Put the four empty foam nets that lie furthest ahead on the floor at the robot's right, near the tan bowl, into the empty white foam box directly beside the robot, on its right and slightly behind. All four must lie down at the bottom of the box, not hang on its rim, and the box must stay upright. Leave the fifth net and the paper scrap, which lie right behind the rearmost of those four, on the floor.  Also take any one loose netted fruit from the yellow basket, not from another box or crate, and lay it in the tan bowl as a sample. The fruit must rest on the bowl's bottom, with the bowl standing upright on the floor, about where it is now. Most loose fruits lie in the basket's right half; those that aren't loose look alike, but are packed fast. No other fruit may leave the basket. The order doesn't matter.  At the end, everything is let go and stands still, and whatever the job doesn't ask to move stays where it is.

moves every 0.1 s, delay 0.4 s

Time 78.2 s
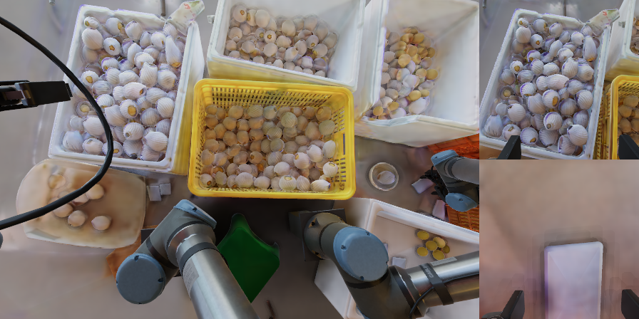C583 R739765249500600500447500585088 L422590287496588547600499510088

R501500501500500500460
R500500501500500500460
R500500501500500500460
R499498501500500500460
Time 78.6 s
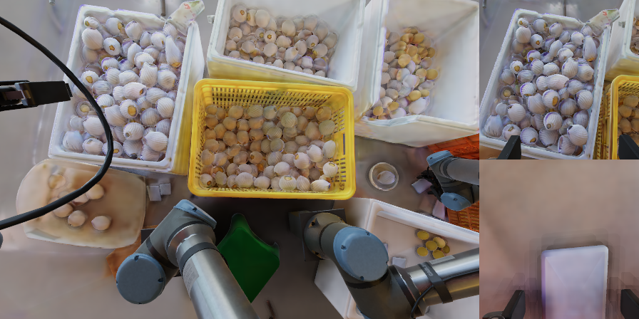C583 R740768249500600500447500585078 L422590287496588547600499510088

R500497501500500500460
R500497501500500500460
R501497501
R501498501
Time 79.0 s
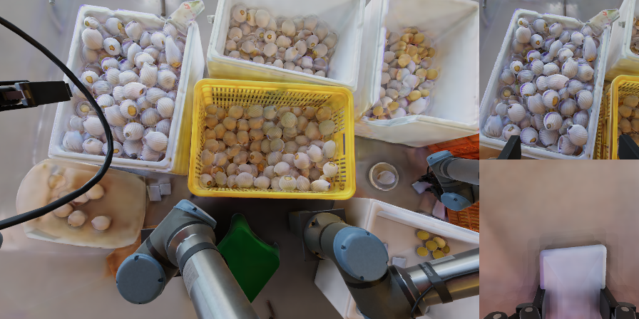C583 R739768249500600500447500585050 L422590287496588547600499510088

R501498501
R501498501
R501498501
R501498501
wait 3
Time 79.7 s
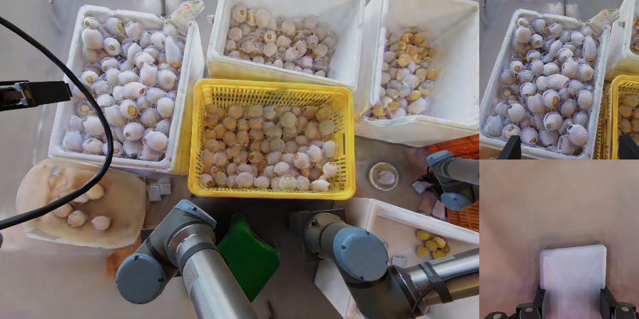C583 R739768249500600500447500585050 L422590287496588547600499510088

hold
R500489499500501500490
R499478498500502500490
R498455494499507501490
R497441491499512502490
R497427486499517502490
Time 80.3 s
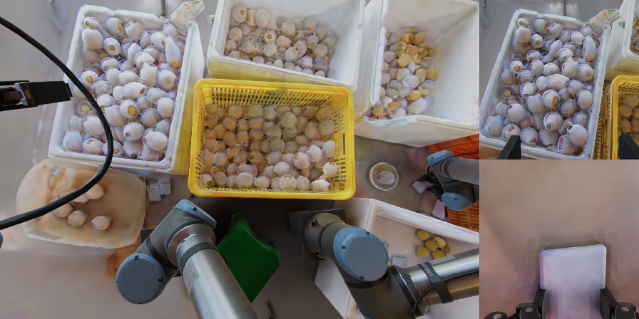C583 R739767250500600500447500585050 L422590287496588547600499510088

R496425483499519502490
R495425479499520502490
R495425477499521503490
R494427473499521502490
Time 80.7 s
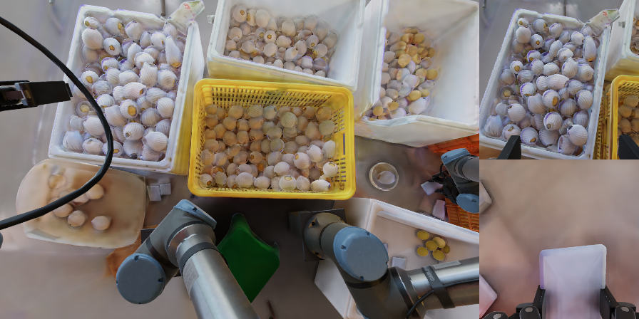C583 R739751248499600499456500590050 L422590287496588547600499510088

R493427470500521502490
R493431464500519500490
R493433460500518500490
R492440452500516499490
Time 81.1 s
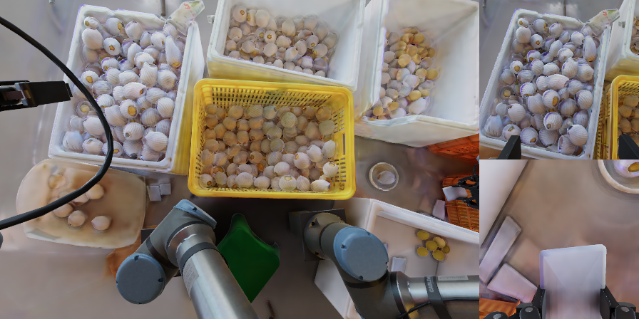C583 R737724240495600498480501598050 L422590287496588547600499510088

R491443447500515498490
R489456438500511497490
R487464433500508497490
R485486427500503497490
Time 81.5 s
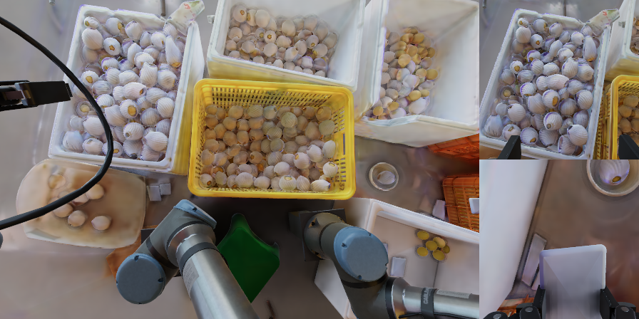C583 R734699227494600499503501600050 L422590287496588547600499510088

R483500426500500496490
R483522428499496496490
R483532431500493497490
R484546438500491498490
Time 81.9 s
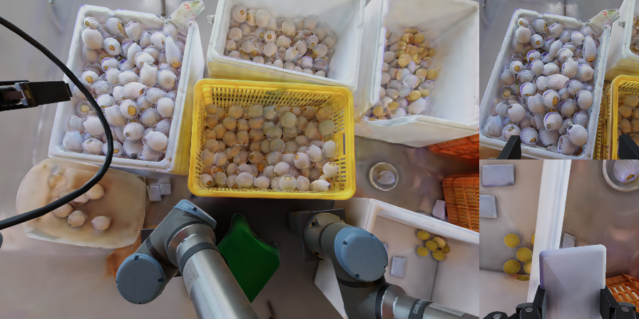C583 R730683205498600500517500599050 L422590287496588547600499510088

R484553442500490499490
R486560448500489499490
R488562450500488500490
R490566456500487501490
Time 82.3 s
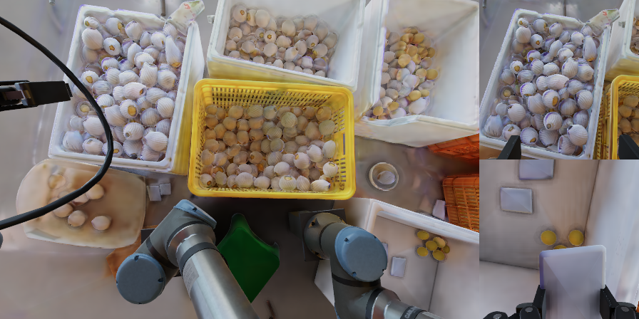C583 R724690179503600500512500599050 L422590287496588547600499510088

R491568459500487502490
R495571463500487502490
R495573465500487502490
R497574470500488502490
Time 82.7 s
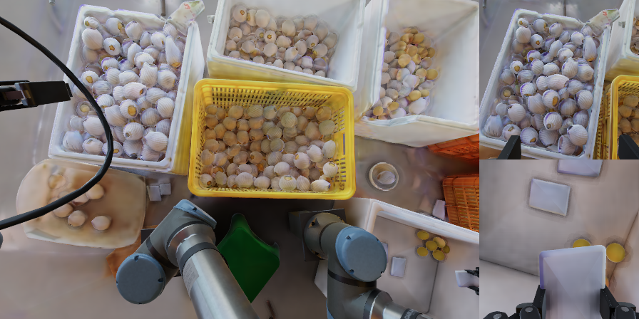C583 R720710160504600500498500600050 L422590287496588547600499510088

R497575473500489502490
R499564481500492501490
R498554487499494501490
R498535494
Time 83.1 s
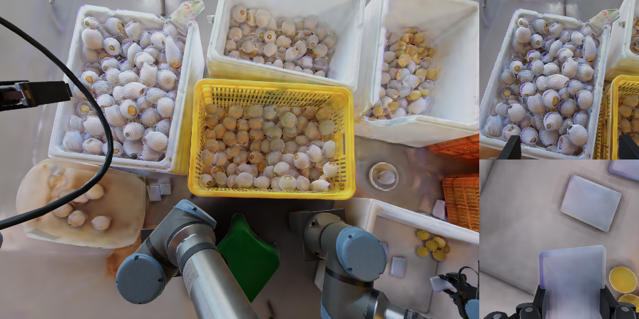C583 R718735147502600500481500598050 L422590287496588547600499510088

R499525497
R499511499500500500539
R499506499500500500539
R499502499500500500539
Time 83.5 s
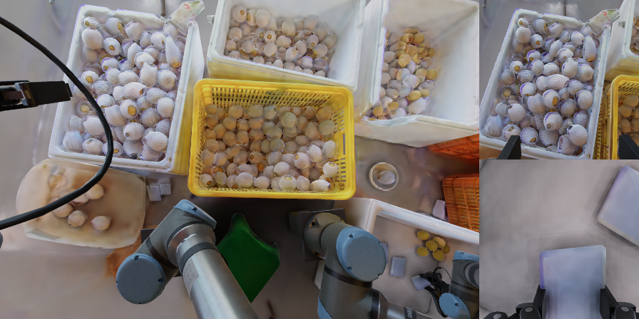C583 R717757141500600500472500596050 L422590287496588547600499510088

R499502500500500500530
R499502500500500500517
R499502500
R499502500
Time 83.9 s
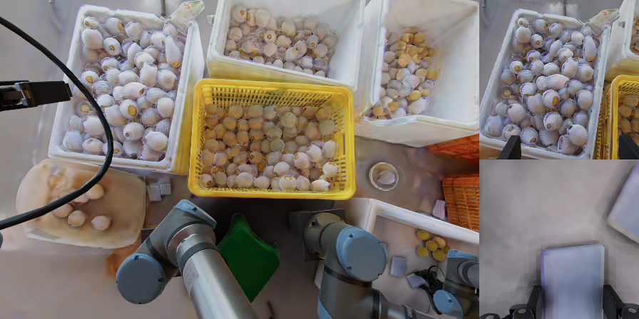C583 R717761140500600500471500596064 L422590287496588547600499510088

hold
hold
hold
hold
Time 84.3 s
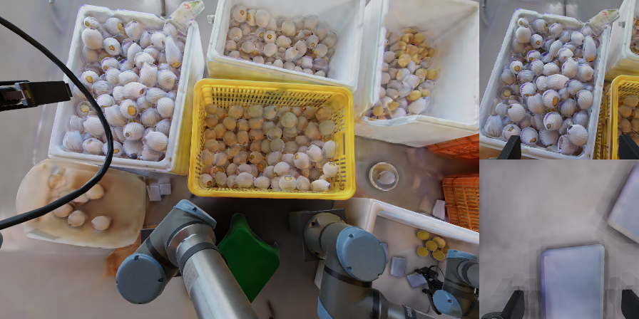C583 R717761140500600500471501596088 L422590287496588547600499510088

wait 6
R500489500
R500479500
R500458500
R501444500
R501430500
R501426500
R500424500
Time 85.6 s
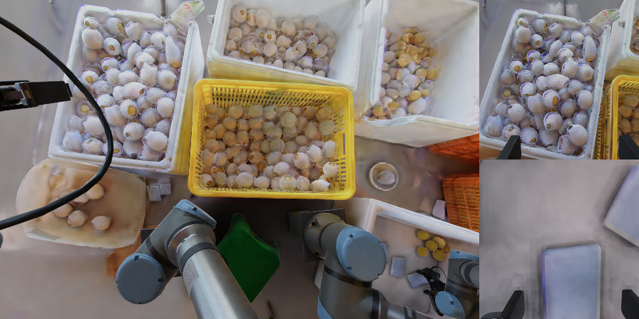C583 R717757140500600500471500596088 L422590287496588547600499510088

R500424500
R500424500
R501424500
R501424500
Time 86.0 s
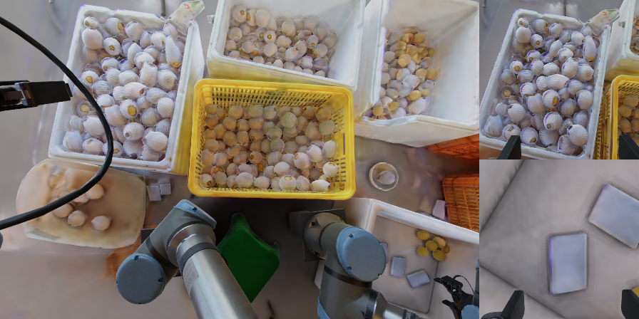C583 R717734140500600500471500596088 L422590287496588547600499510088

R501425500
R501438500
R501449500
R501472500
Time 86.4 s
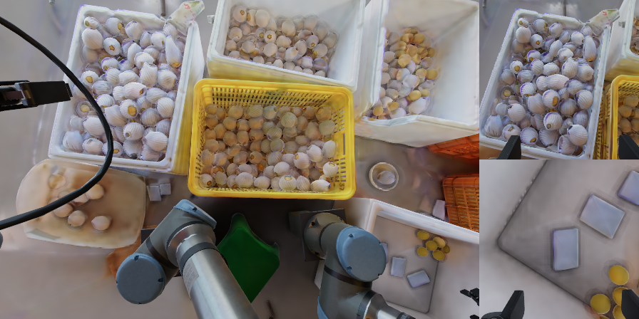C583 R717707140500600500471500596088 L422590287496588547600499510088

R500486500
hold
hold
hold
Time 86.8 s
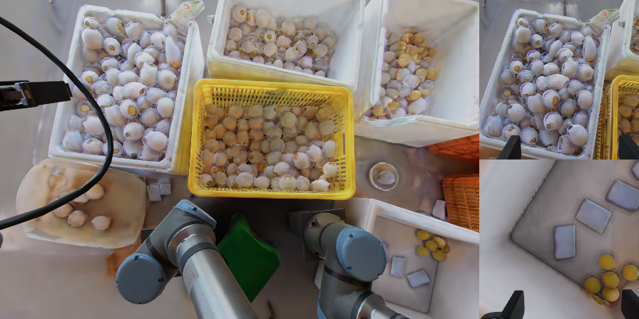C583 R717686140500600500471500596088 L422590287496588547600499510088

hold
hold
hold
hold
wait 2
